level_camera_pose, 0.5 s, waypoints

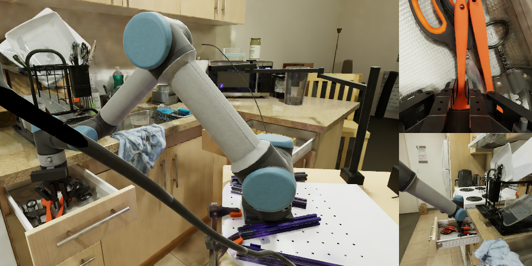R -470 492 723, 0 100 0, -95 0 -32, 15. Camera 370, 0 31 95, 100 0 0
R382623431500600500405500468015

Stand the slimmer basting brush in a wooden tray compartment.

R377615430500600500405500468000
